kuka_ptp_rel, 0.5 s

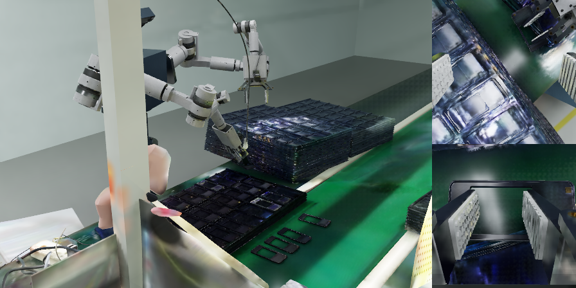R joints -17 90 19 -89 47 65 46, 387 94 80, 30 44 -85, 82 -57 0, 36. L joints 10 67 -61 -108 -86 111 -27, 413 197 302, 15 -31 -94, -90 -43 -1, 79. Camera 936 -1739 849, -32 88 -34, 94 34 0

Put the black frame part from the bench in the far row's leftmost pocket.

R: PTP_REL {A1 -0.52, A2 -4.18, A3 0.40, A4 0.89, A5 3.88, A6 -3.51, A7 -6.56}
R: GRIP(47.1)
L: GRIP(80.5)
